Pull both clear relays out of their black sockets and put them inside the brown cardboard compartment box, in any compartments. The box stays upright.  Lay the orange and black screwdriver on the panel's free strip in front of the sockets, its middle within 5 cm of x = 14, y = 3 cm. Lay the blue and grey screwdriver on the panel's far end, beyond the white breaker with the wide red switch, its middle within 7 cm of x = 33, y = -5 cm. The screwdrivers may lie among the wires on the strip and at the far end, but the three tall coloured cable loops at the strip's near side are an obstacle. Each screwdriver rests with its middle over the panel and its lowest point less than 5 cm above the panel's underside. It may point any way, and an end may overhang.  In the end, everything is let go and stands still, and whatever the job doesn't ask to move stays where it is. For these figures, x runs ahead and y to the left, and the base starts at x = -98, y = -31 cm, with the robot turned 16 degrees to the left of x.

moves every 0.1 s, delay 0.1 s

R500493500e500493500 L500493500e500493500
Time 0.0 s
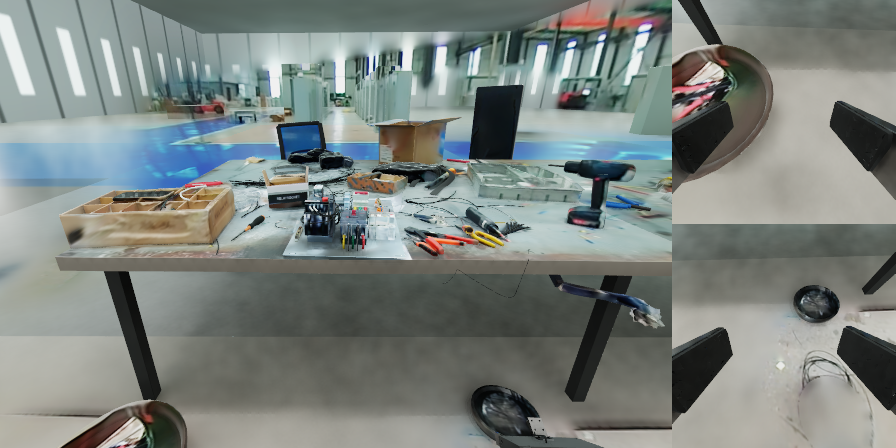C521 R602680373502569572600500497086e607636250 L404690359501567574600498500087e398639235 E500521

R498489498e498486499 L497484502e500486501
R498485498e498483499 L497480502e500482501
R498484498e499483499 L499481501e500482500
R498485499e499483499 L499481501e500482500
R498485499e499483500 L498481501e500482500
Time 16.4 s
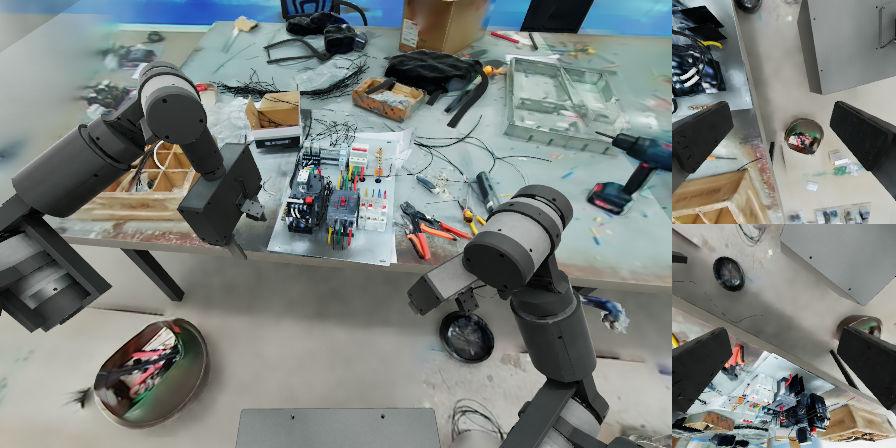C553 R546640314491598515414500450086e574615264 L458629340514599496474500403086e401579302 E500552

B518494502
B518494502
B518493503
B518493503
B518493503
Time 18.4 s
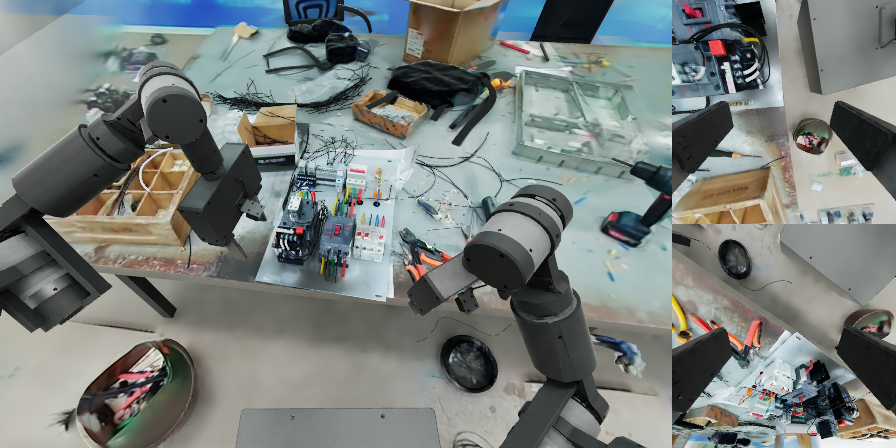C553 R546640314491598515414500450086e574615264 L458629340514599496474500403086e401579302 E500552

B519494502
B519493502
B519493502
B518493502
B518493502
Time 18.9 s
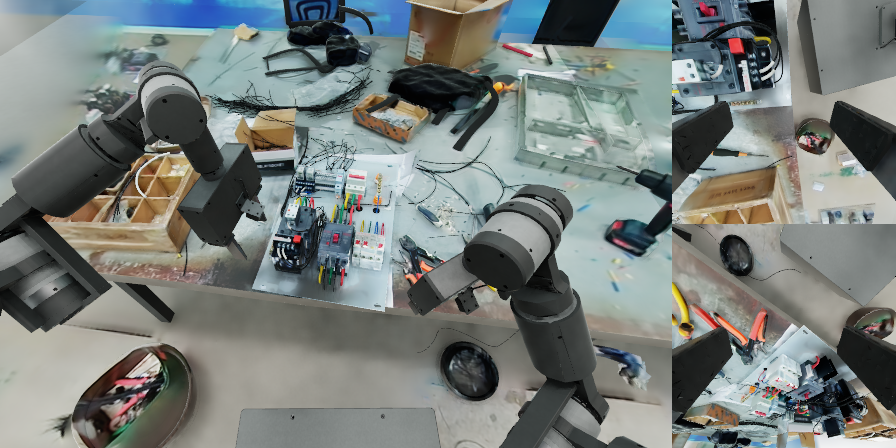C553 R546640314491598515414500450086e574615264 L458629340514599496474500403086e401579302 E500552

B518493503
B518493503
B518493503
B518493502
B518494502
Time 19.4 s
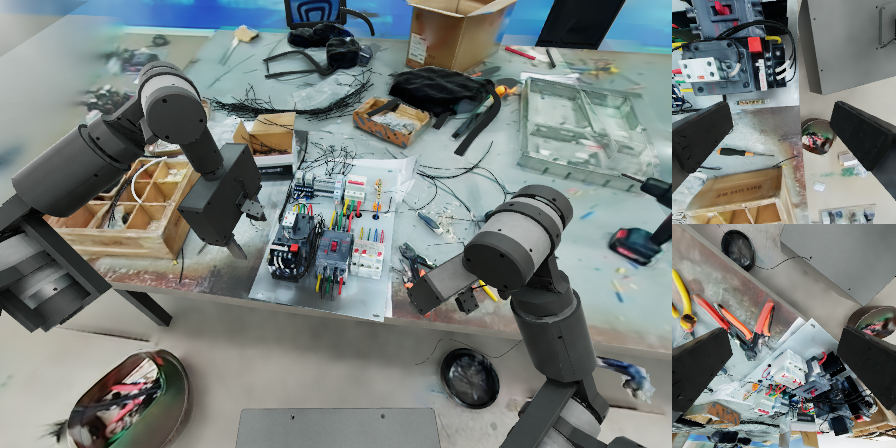C553 R546640314491598515414500450086e574615264 L458629340514599496474500403086e401579302 E500552

B518494502
B518494502
B518493503
B518493503
B518493503
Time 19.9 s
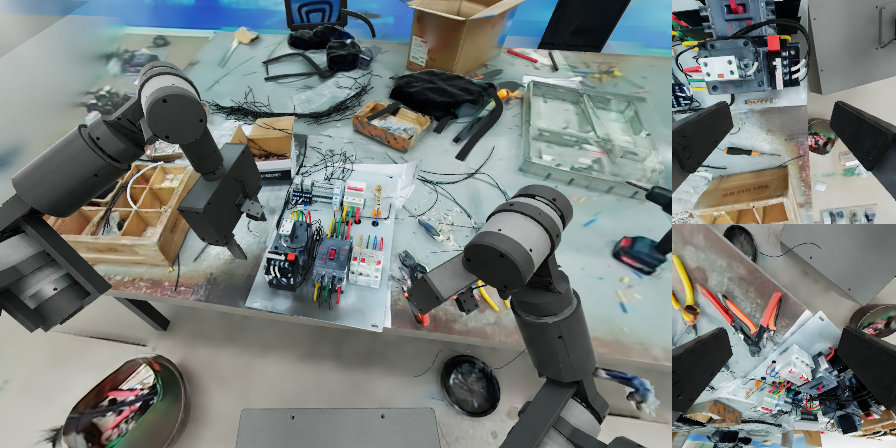C553 R546640314491598515414500450086e574615264 L458629340514599496474500403086e401579302 E500552

B518493502
B518493502
B518493502
B518493503
B518494503
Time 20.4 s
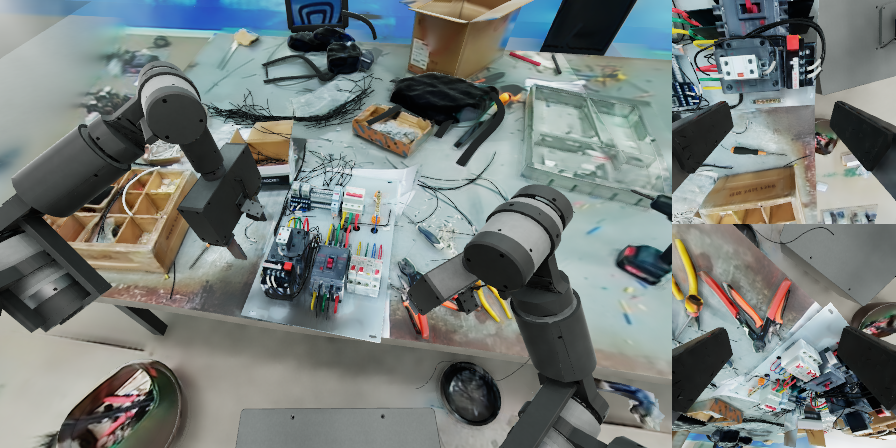C553 R546640314491598515414500450086e574615264 L458629340514599496474500403086e401579302 E500552

B518494503
B518494502
B518493502
B518493502
B518493502
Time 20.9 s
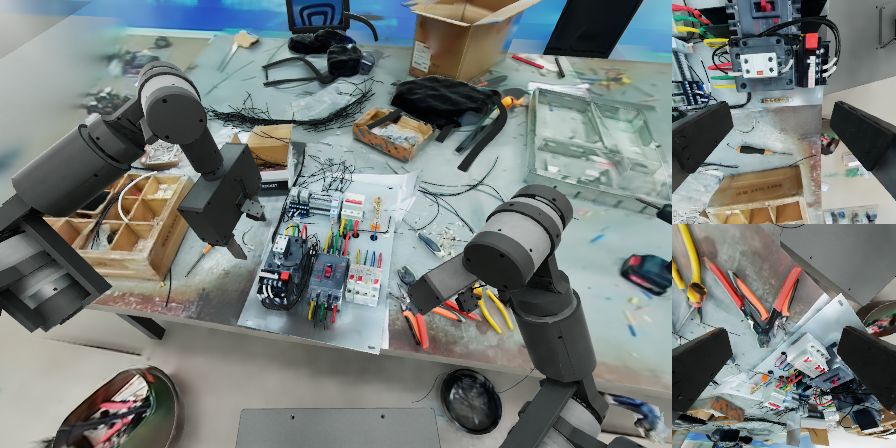C553 R546640314491598515414500450086e574615264 L458629340514599496474500403086e401579302 E500552

B518493503
B518493503
B518493503
B518493502
B518493502
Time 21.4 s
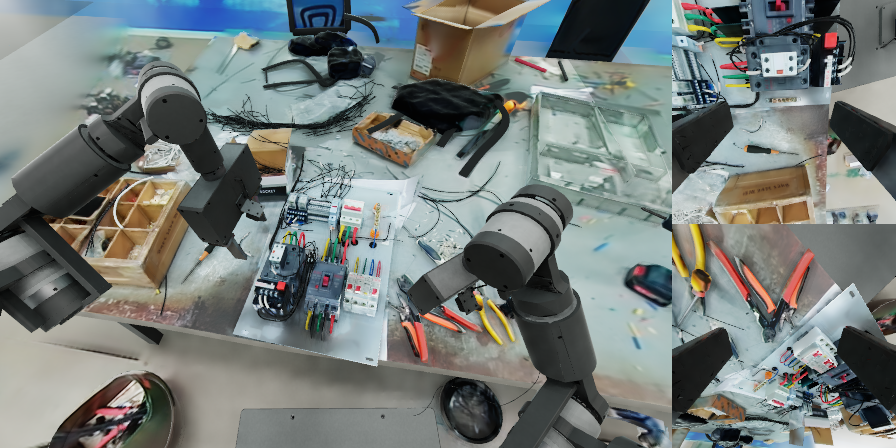C553 R546640314491598515414500450086e574615264 L458629340514599496474500403086e401579302 E500552

B518494502
B519494502
B519494503
B519493503
B518493502
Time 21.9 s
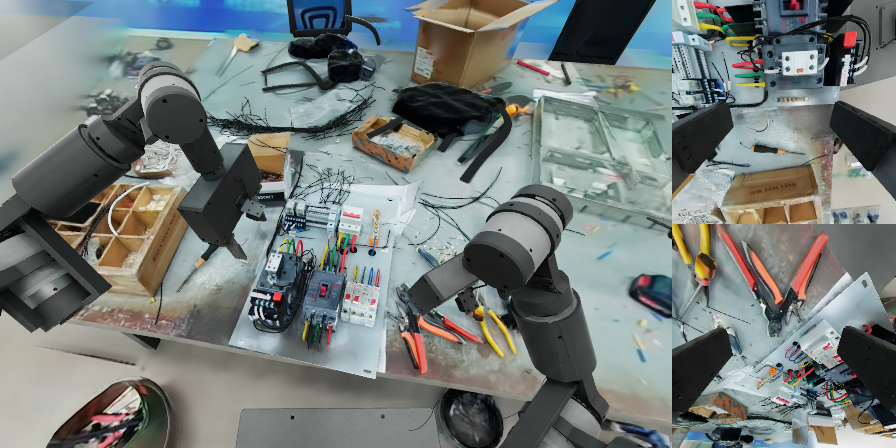C553 R546640314491598515414500450086e574615264 L458629340514599496474500403086e401579302 E500552

B518493502
B518493502
B518493502
B518493503
B518493503
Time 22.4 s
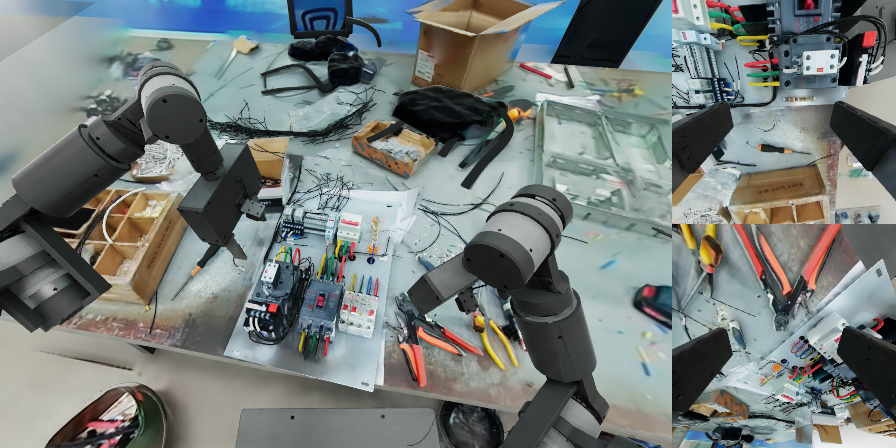C553 R546640314491598515414500450086e574615264 L458629340514599496474500403086e401579302 E500552

B518493503
B518493502
B518493502
B518494502
B518494503
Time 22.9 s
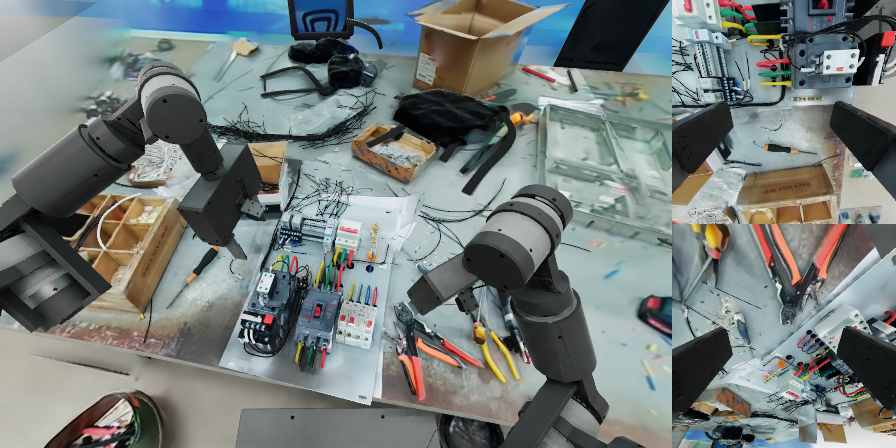C553 R546640314491598515414500450086e574615264 L458629340514599496474500403086e401579302 E500552

B518494503
B518493502
B518493502
B518493502
B518493503
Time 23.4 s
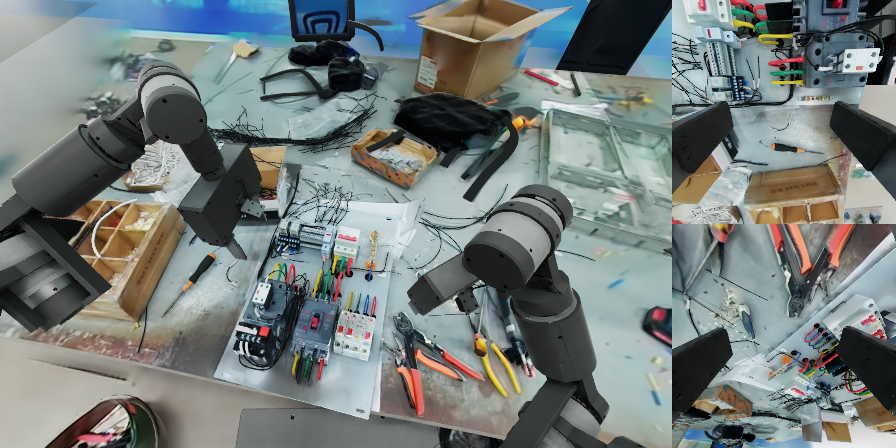C553 R546640314491598515414500450086e574615264 L458629340514599496474500403086e401579302 E500552

B518493503
B518493502
B518493502
B518493502
B518493503
